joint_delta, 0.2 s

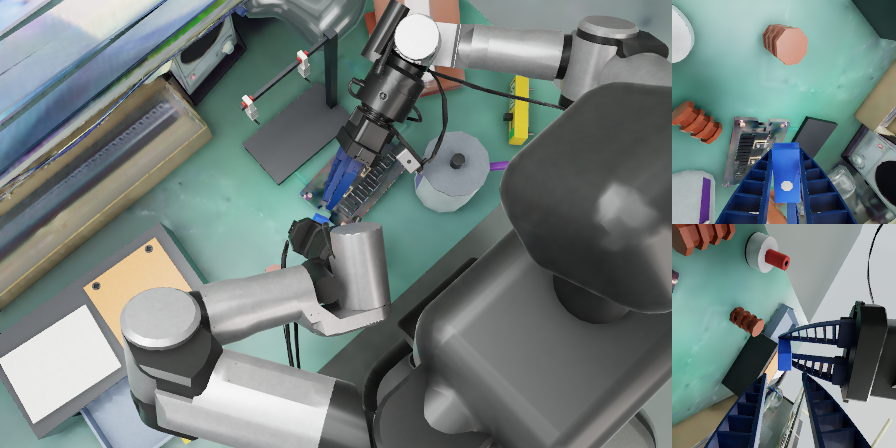R joints -41 -33 40 -77 -110 67 66, 313 59 191, -26 86 -43, -52 25 82, 35. L joints -82 53 -104 -141 -147 -78 34, 285 117 163, 43 -3 -90, 81 45 37, 24. Camera 124 212 1202, 14 -13 -98, -67 -74 0

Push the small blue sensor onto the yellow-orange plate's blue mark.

R501517512501513483504499 L500500500500500500500476
